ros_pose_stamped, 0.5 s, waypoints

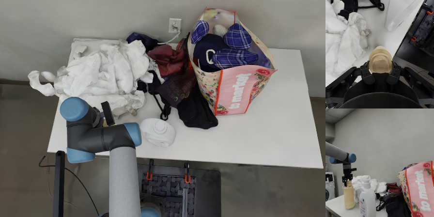R 348 269 235, 0 0 -100, -86 -52 0, 66. Camera 236 -24 1046, 29 5 -96, 18 -98 0
pose: {position: {x: 0.3479, y: 0.2687, z: 0.2346}, orientation: {x: -0.870, y: 0.492, z: -0.001, w: 0.002}}
gripper: {position: 0.0659}

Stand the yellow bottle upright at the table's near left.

pose: {position: {x: 0.3475, y: 0.2707, z: 0.2579}, orientation: {x: -0.870, y: 0.492, z: -0.001, w: 0.002}}
gripper: {position: 0.0259}
